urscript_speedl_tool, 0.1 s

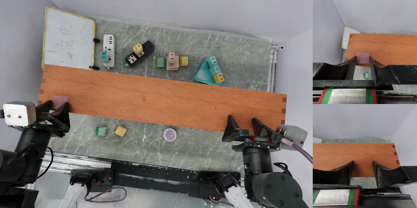R 244 466 -10, 10 34 93, 99 0 -11, 66. L -272 465 31, 5 37 93, 100 3 -7, 44. Camera 853, 1 100 7, 100 -1 0

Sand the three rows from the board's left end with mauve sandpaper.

speedl(in_tool([0.000, 0.000, 0.000, 0.00, 0.00, 0.00]), a=5) # right
rq_move(71) # right
speedl(in_tool([0.004, -0.078, 0.005, -0.04, 0.02, -0.07]), a=5) # left
rq_move(176) # left
